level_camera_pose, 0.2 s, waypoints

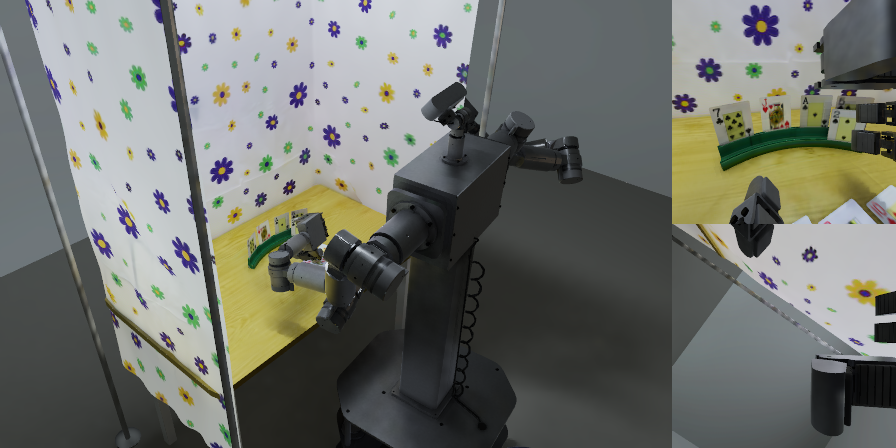R 329 859 1951, -75 33 56, 27 94 -19, 124, tips -60 -29 152, -103 -169 146, -78 -190 142, -6 -90 64. L -134 1175 1629, -73 60 33, 26 -20 94, 96, tips -59 61 142, -79 166 130, -59 194 128, -11 105 33. Camera 1280, 0 56 83, 100 0 0
R582715738425533556527594481124t500500500i500500500m500500500r500500500 L467794657427560533526480594096t500500500i500500500m500500500r500500500

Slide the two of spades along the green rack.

R582715738424533556527594481124m500499500 L467788668416543533523474594119t499492503i493513499m493512497
